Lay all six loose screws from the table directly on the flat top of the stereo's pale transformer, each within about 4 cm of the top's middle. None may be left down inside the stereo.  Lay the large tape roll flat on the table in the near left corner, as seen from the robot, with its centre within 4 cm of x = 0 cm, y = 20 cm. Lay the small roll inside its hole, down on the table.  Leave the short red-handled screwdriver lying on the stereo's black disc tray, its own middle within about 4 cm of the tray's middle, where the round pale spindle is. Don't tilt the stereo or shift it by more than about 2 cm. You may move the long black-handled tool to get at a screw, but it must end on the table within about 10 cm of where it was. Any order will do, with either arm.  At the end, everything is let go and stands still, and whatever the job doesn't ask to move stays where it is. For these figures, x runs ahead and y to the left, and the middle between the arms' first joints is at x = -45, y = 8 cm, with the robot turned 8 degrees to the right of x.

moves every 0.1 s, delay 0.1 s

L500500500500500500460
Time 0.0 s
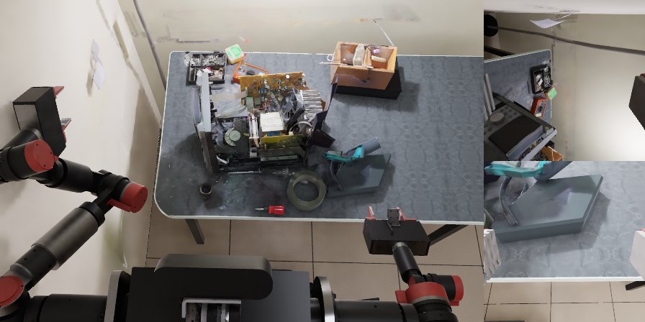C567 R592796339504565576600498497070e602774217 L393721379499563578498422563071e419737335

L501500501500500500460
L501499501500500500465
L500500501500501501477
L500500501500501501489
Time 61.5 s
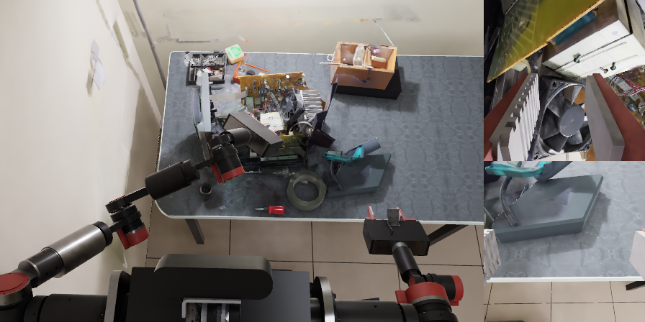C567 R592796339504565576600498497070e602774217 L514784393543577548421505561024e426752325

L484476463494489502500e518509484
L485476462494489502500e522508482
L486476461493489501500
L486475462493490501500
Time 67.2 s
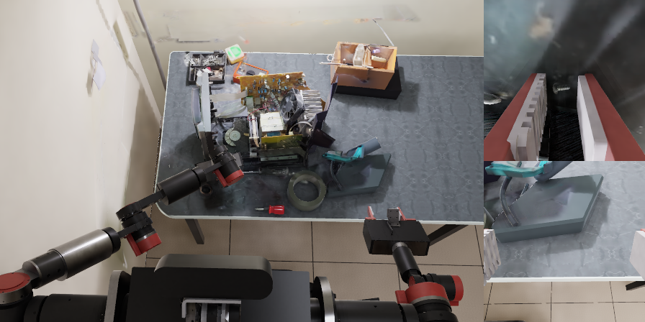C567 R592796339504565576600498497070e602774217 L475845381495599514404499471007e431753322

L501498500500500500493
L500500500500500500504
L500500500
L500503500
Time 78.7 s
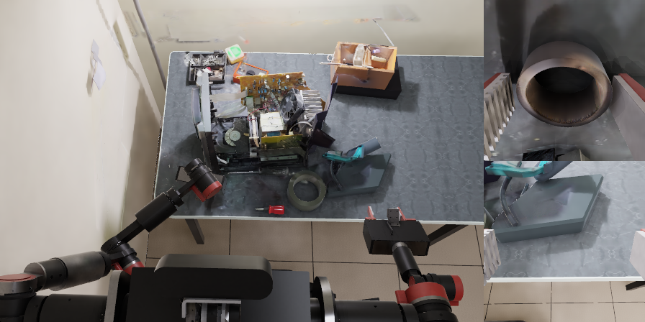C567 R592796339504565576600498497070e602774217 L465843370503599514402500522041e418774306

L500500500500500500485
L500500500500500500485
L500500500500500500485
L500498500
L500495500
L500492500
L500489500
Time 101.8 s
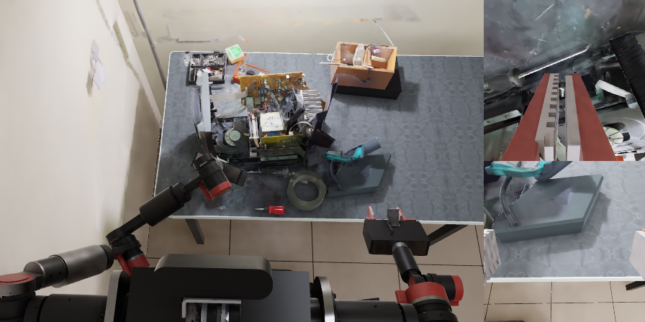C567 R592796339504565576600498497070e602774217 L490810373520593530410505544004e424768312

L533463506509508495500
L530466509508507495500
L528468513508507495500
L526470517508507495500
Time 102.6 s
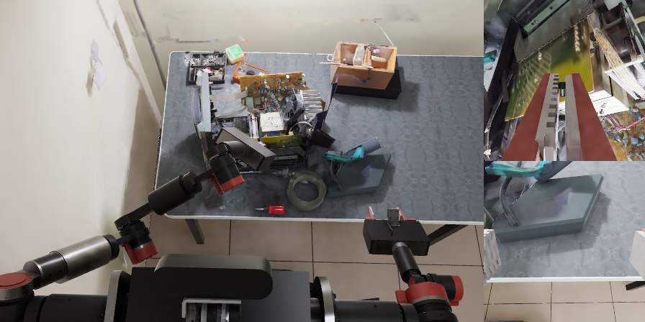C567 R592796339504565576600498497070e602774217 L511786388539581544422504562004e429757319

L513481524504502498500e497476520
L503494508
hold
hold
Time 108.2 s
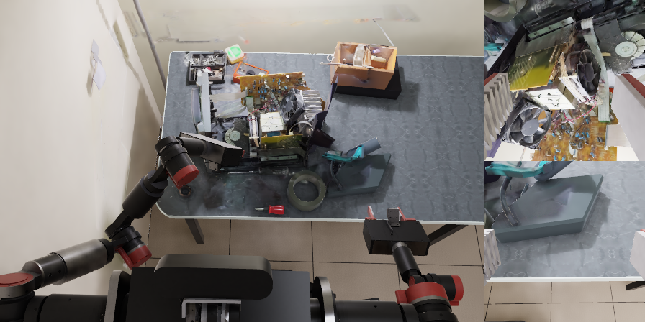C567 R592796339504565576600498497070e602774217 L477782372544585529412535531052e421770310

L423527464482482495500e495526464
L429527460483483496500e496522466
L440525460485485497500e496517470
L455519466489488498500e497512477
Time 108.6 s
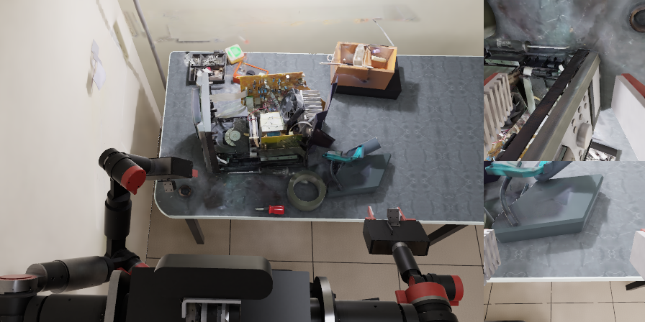C567 R592796339504565576600498497070e602774217 L449792356543588519410543500052e419778298

L474511478493493499500e498507486
L491505491497498500500e500502495
L498501498
hold
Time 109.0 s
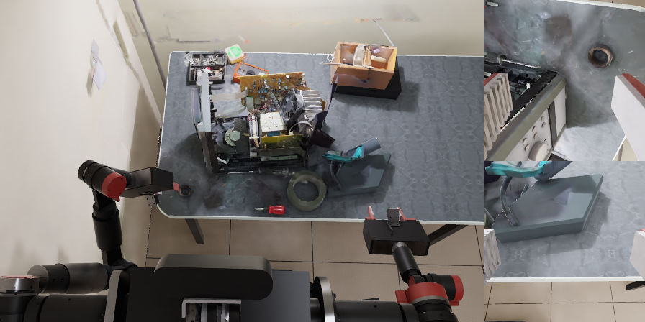C567 R592796339504565576600498497070e601774218 L444794352542589517410543495052e419780294

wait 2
R497506503499500501500e497504504
R486521511497499503500e489513515
R467538522494496505500e480523529
R446549531492492505500e472528543
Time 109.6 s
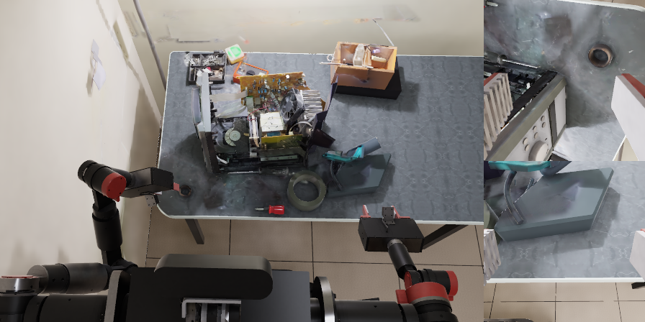C567 R582808346497569572600503502070e595780228 L444794352542589517410543495052e419780294

R426550537492487504500e466528553
R412545538493483502500e464524559
R407535535494481499500e466517561
R414523529496481495500e469511557
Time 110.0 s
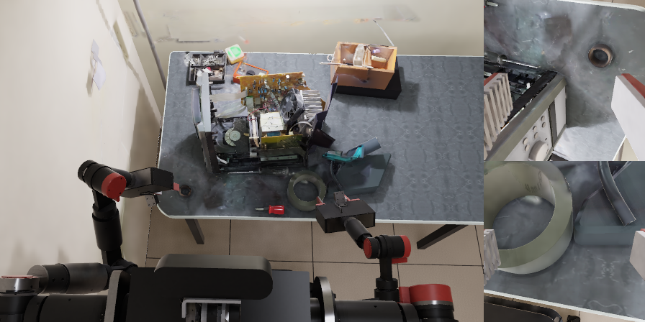C567 R551825359481576562597505522070e585788246 L444794352542589517410543495052e419780294

R432512522498484494500e475505546
R459505513499490496500e485501529
R485501506500496499500e495500511
R498500501
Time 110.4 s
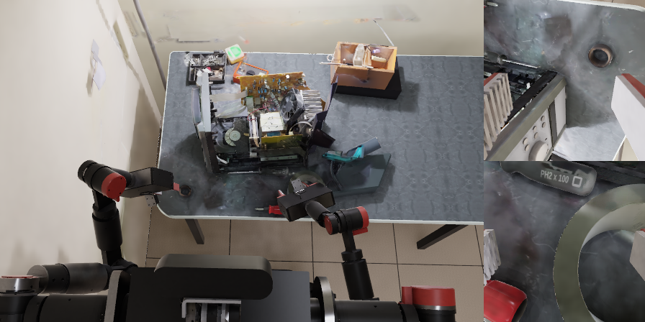C567 R532828365476578557593500538070e577790260 L444794352542589517410543495052e419780294

hold
hold
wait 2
R501509500e503500499
R503526499e509500495
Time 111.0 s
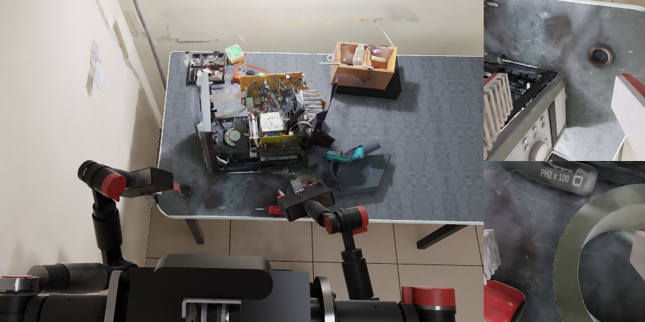C567 R533831366476578558593500538070e578790259 L444794352542589517410543495052e419780294

R505529498e510500495
R503515498e505500497
R501503500
hold
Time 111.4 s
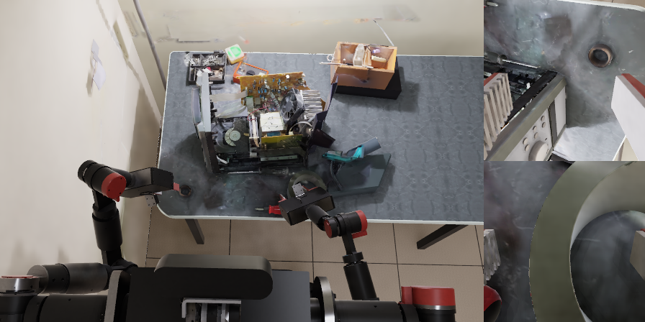C567 R534837365477578557593500538070e580790258 L444794352542589517410543495052e419780294

hold
hold
R499500500500500500460
R499500500500500500460
R500500500500500500460
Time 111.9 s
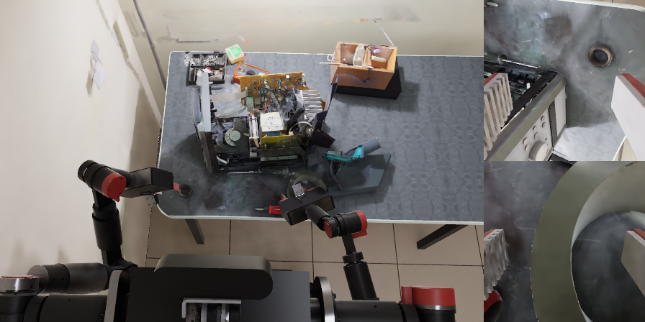C567 R534837365477578557593500538049e580790258 L444794352542589517410543495052e419780294

R500500500500500500460
R500500500500500500471
R500500500500500500484
R500500500500500500489
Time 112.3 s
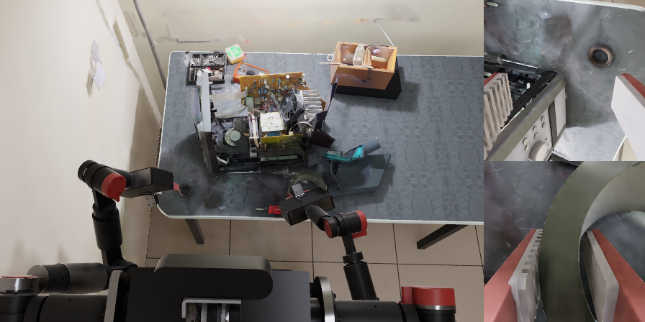C567 R534837365476578557593500538020e580790258 L444794352542589517410543495052e419780294

R500500499500500500489
R500500500500500500489
R500493500
R500486500
R499485500
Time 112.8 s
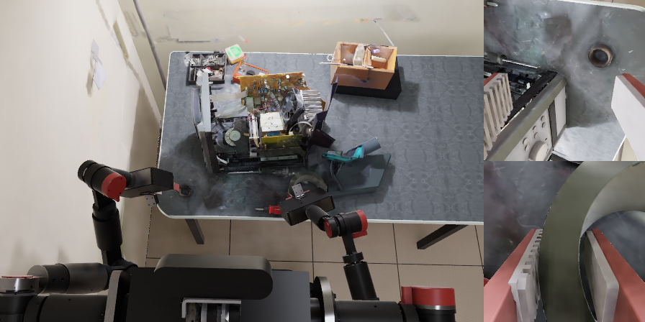C567 R534835364476579557593501538020e580790258 L444794352542589517410543495052e419780294

R498487500
R491485497
R485482495
R473478492
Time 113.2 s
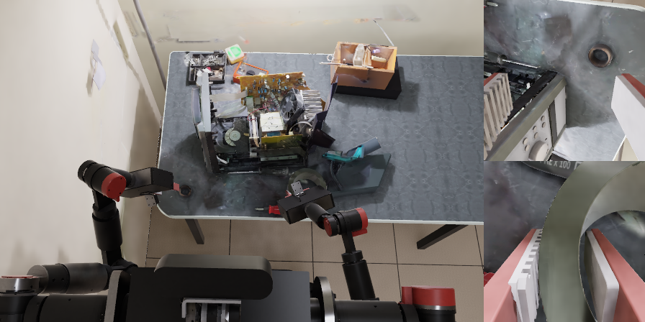C567 R529827363477579557593500537020e575789260 L444794352542589517410543495052e419780294

R465475489
R459473487
R459472488
R458472487
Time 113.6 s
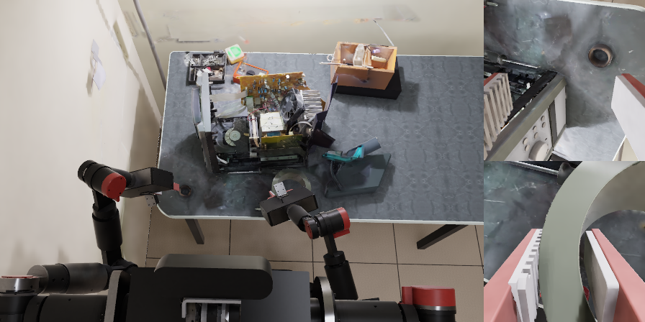C567 R515818358477579557593501537020e564788260 L444794352542589517410543495052e419780294

R458472487
R457472487
R458473487
R476484493
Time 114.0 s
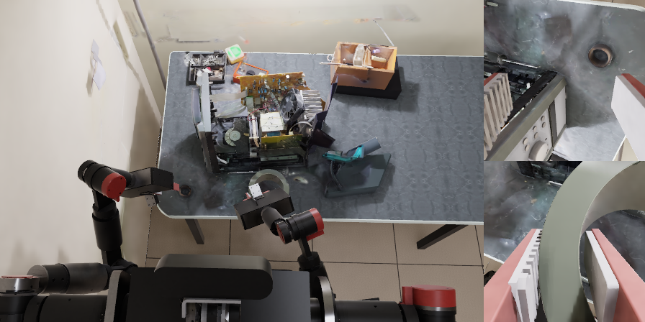C567 R498807353477579557593501537020e552785261 L444794352542589517410543495052e419780294

R493495498
hold
hold
hold
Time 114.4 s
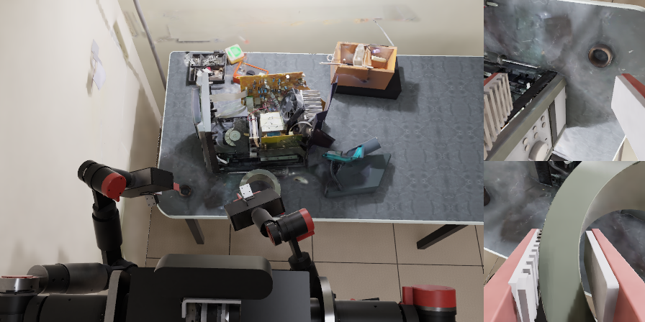C567 R495805353476579557593501538020e548783263 L444794352542589517410543495052e419780294

R496501501500499500490e498499503
R484503503500495500490e497499507
R470507504500489500490e496498513
R457510505501485500490e495497518
R448513505501483500490e493495522
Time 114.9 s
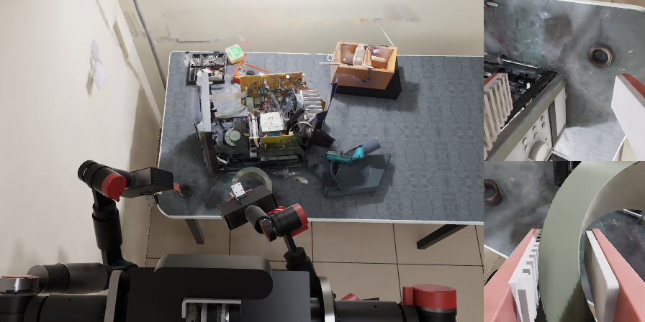C567 R485809355469579554587500550020e547782267 L444794352542589517410543495052e419780294

R443514503501481500490e492493526
R443516501500480501490e492492528
R445519500500480501490e492490528
R450520500500482501490e492489528
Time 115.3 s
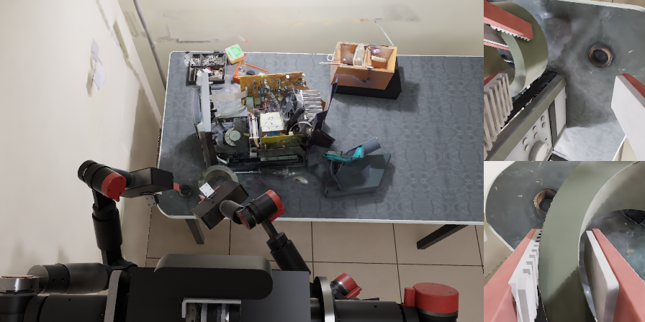C567 R461816355455578543568500573020e544779278 L444794352542589517410543495052e419780294

R457519500500484501490e492488528
R465519501500487500490e492487526
R473518503500490500490e492487523
R480516505500492500490e493488520
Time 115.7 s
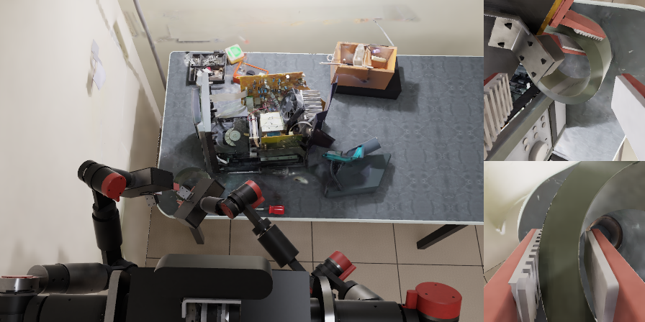C567 R446826356447579532552500585020e541774288 L444794352542589517410543495052e419780294

R487513506500494500490e495489516
R491509505501496500490e496492512
R495505504e498495507
R498501502e498497503
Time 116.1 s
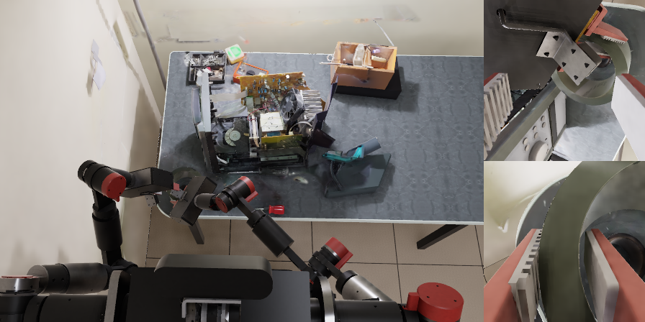C567 R442830358446579529547500588020e540771293 L444794352542589517410543495052e419780294

hold
hold
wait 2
R499506499e501499503
R499518499e504498509
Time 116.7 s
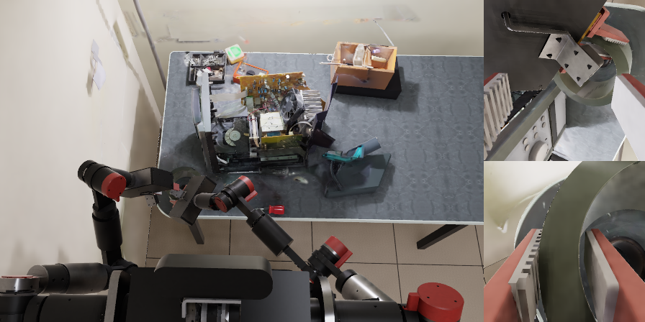C567 R441831358445578529547500588020e540771294 L444794352542589517410543495052e419780294

R501521501e504498510
R502511502e502499505
R501502501
hold
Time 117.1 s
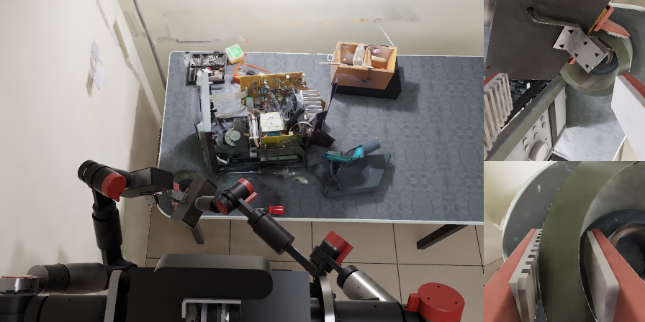C567 R442836358445579529547500588020e541770296 L444794352542589517410543495052e419780294

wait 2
R500501500
R500503500
R500504500
R500504500
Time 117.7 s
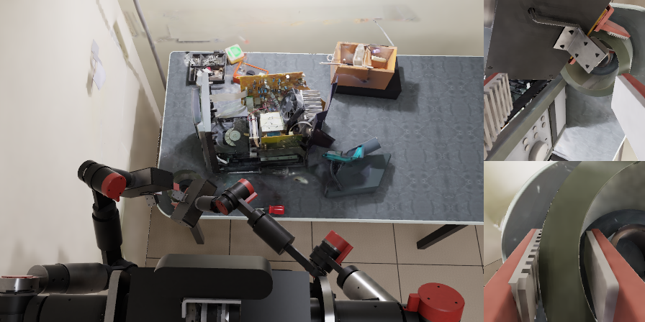C567 R442837358445578529547500588020e541770296 L444794352542589517410543495052e419780294

R500504499
R500500500
R500500500
hold
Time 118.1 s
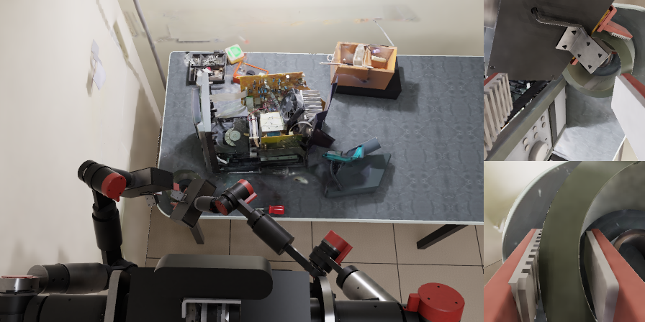C567 R441837358445578530546499589020e541770296 L444794352542589517410543495052e419780294

hold
R500500500500500500517
R500500500500500500517
R502493499500500500511
R504485498
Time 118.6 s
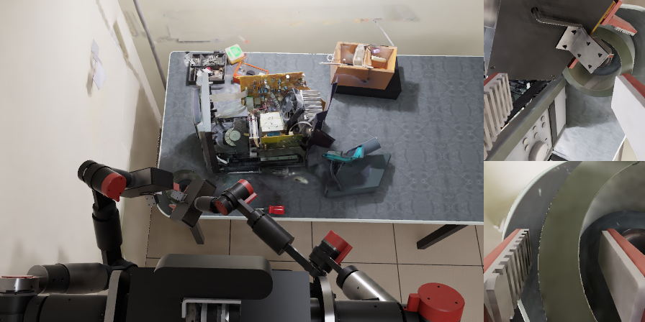C567 R441836357445578529546500589036e542771296 L444794352542589517410543495052e419780294

R506483497
R509486497500499498500
R517483496498496494516
R524479495497493491516
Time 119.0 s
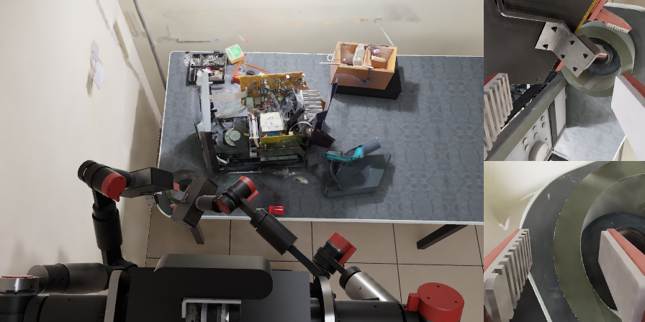C567 R446829355447581526544499590044e545772298 L444794352542589517410543495052e419780294

R533477494497491488508
R539476492497490486500
R524485496498494492500
R506495500
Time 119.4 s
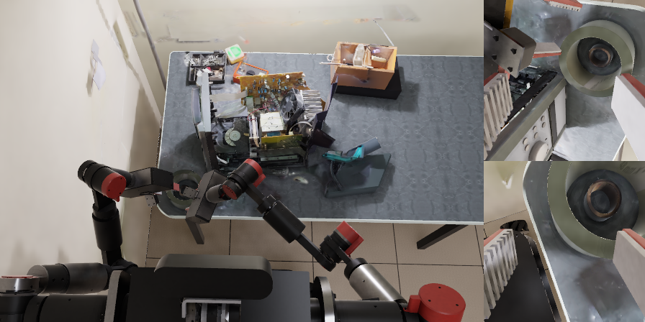C567 R458820353458589518533497594052e548770303 L444794352542589517410543495052e419780294

hold
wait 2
R514505503500499498500e507503501
R550518508500495491500e525509505
R592531510498490484500e545513508
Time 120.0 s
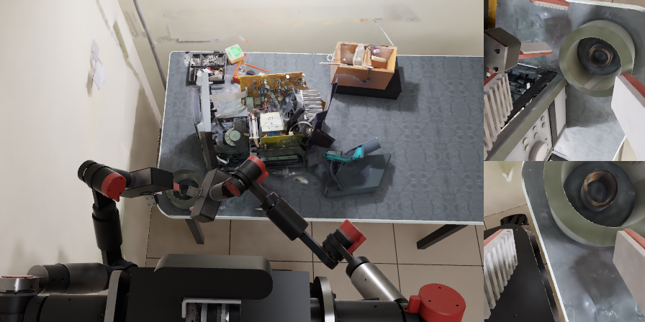C567 R473825354465593514526495596052e557772305 L444794352542589517410543495052e419780294

R620534507496487480500e560514507
R627529498494487479500e563512504
R610520492493488483500e555508500
R571510493495492489500e536504499
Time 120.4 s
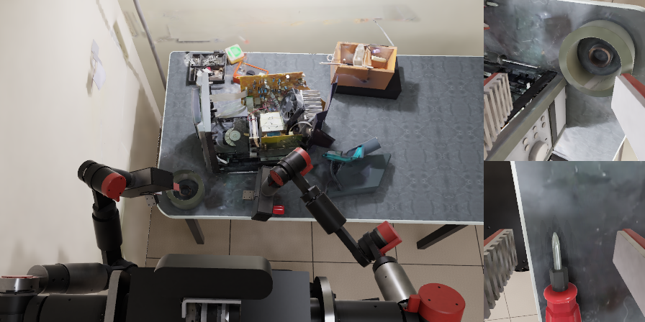C567 R517836353488599503508498600052e574776306 L444794352542589517410543495052e419780294

R530503497498498496500e515501499
R505500499
hold
hold
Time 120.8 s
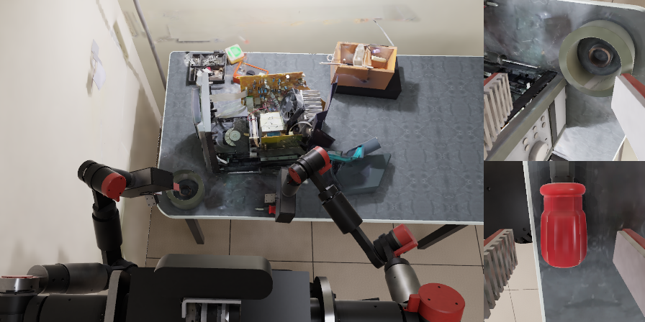C567 R524836352491600501506500600052e580777305 L444794352542589517410543495052e419780294

hold
R499507500e499501498
R497521500500499500500e497503495
R497524499e497504494
R499512498e498502497
R500502499
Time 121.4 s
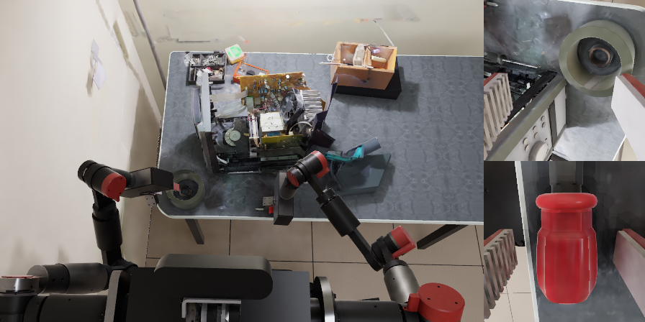C567 R522843352491600500505500600052e580778304 L444794352542589517410543495052e419780294

hold
hold
hold
R500501500500499500461
R500500500500499500461
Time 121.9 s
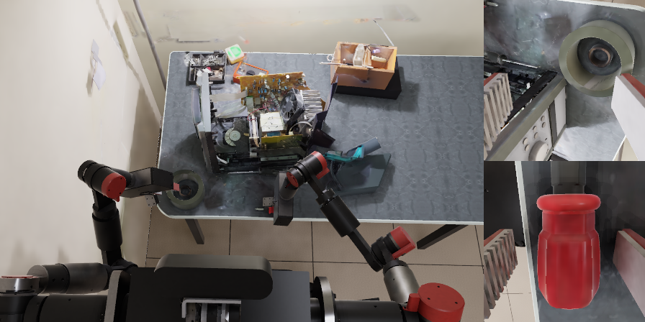C567 R522843352491600500504500600037e580778304 L444794352542589517410543495052e419780294

R500500500500500500470
R500500500500500500482
R500500500500500500487
R500500500500500500487
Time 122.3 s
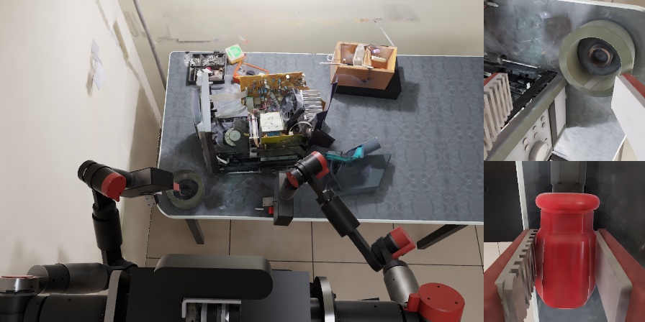C567 R522843352491600500504500600027e580777304 L444794352542589517410543495052e419780294

R500500500500500500487
R500493500
R500487500
R497481504501501501490
R494477507501502502490
R489467513501505505490
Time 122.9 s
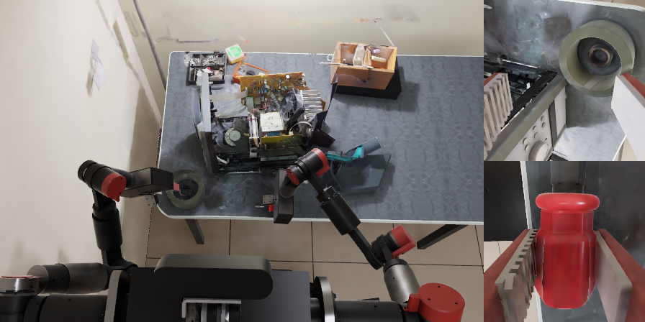C567 R522836353490600501506499600027e579776306 L444794352542589517410543495052e419780294

R484458518502508509490
R481455521503510510490
R481455522503510510490
R480454522503510511490
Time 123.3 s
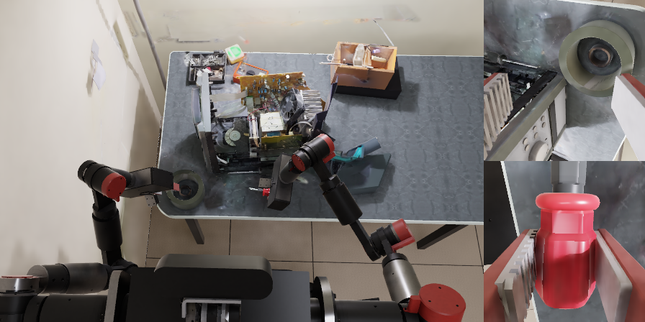C567 R515818362477597507520497598027e577773311 L444794352542589517410543495052e419780294

R481454522503510511490
R481454523503509511490
R481454523503509511490
R480454522502510511490
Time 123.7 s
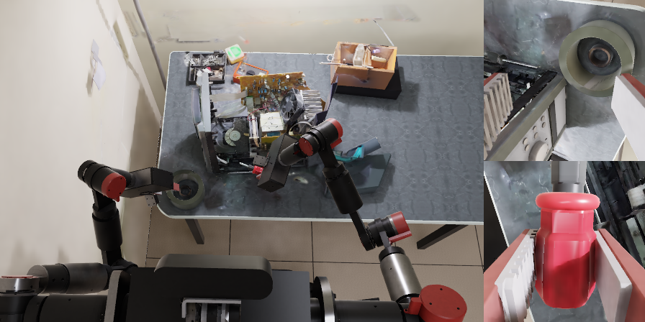C567 R506796372462591517536498593027e573767316 L444794352542589517410543495052e419780294

R480454522502510510490
R488473513502505506490
R497492503
hold
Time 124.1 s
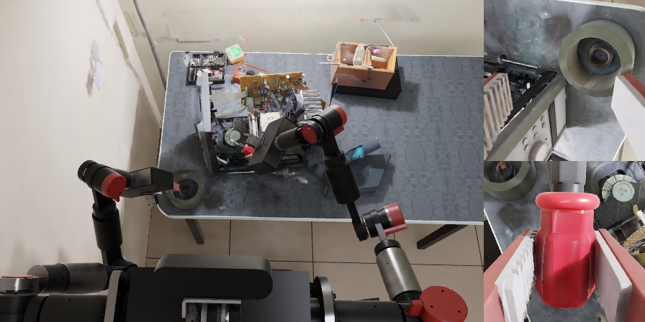C567 R501787377456587521542499591027e570764319 L444794352542589517410543495052e419780294

hold
hold
R497503503e498499501
R490511510502499497490e493497501
R482521519505497494490e486495502
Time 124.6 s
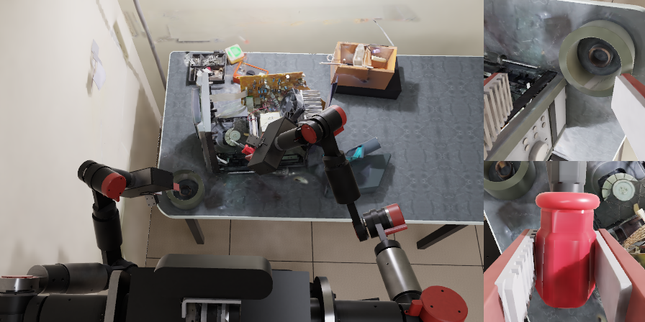C567 R499790380458588522541496591027e568763319 L444794352542589517410543495052e419780294

R477530526509494492490e481493502
R477538531511493489490e478492502
R480542533513491486490e475489502
R484542533515489483490e474488501
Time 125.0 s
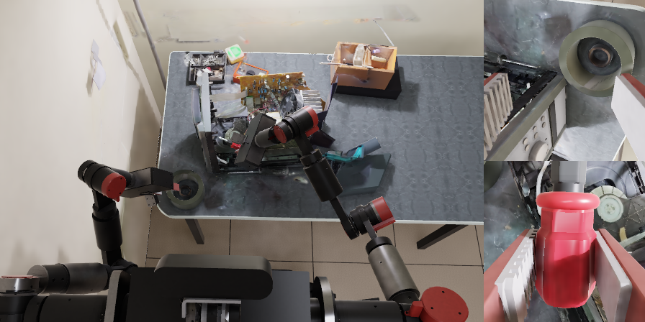C567 R491804391469590532530477593027e561760320 L444794352542589517410543495052e419780294

R490539532516489482490e475488500
R496533530515488482490e478489499
R501525526513489484490e481490499
R502516520511491488490e486493499
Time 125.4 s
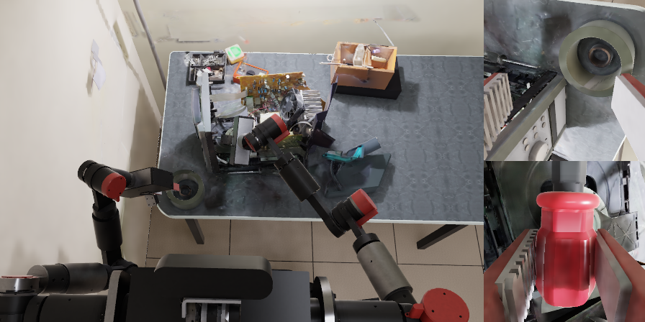C567 R489819404486587547505453588027e552756320 L444794352542589517410543495052e419780294

R501508512507494492490e492496499
R500503504502498497490e496498499
hold
hold
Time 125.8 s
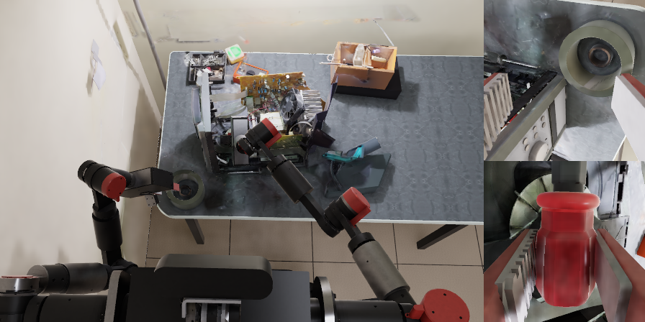C567 R490821407489585551497448586027e549754320 L444794352542589517410543495052e419780294

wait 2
R500501500
R500503500
R500504500
R500503500
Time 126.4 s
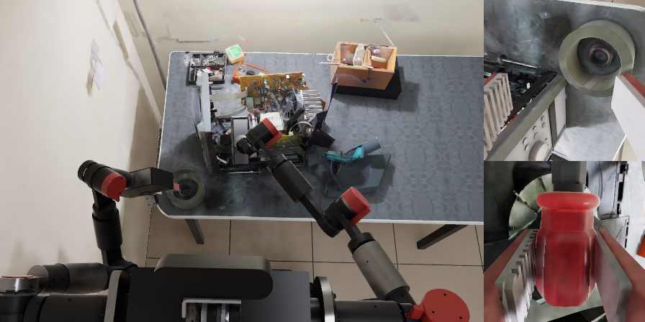C567 R490822407489585551497448586027e549754320 L444794352542589517410543495052e419780294

R500503500
R500504500
R500504500
R500503500e495503494
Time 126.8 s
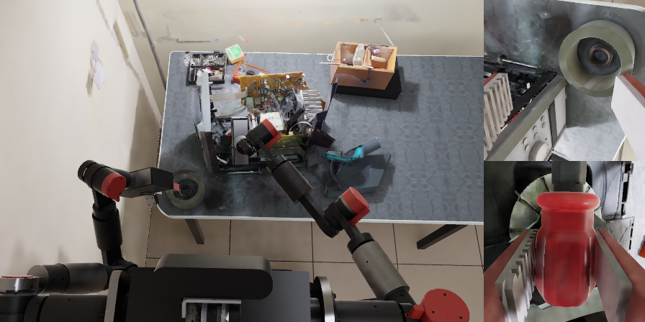C567 R490823407489585551496448585027e548755319 L444794352542589517410543495052e419780294

R500500500
R500500500
R501500501
R501499500
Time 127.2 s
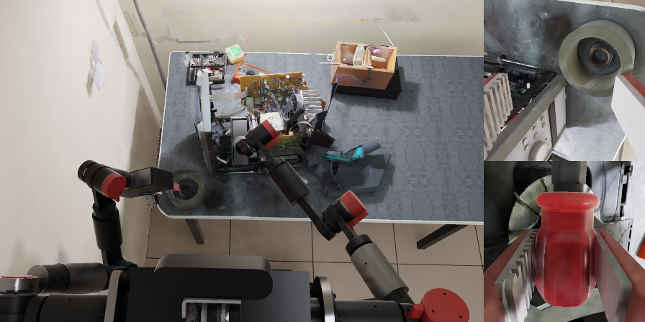C567 R489823407489585552496448585027e547755318 L444794352542589517410543495052e419780294

hold
R501499499500500500514
R500499500500500500506
R500499500500500500508
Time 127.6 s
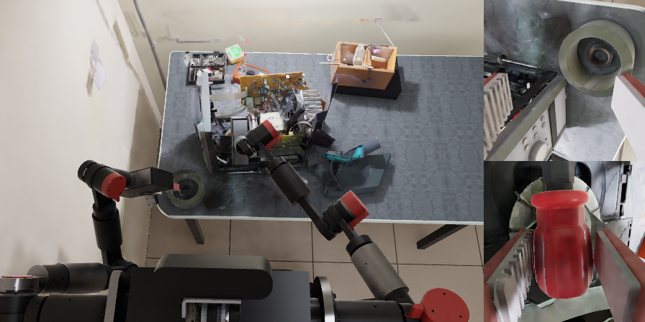C567 R489822407489585552496448585035e547755318 L444794352542589517410543495052e419780294

R500499500
R501495498
R502491495
R503485491
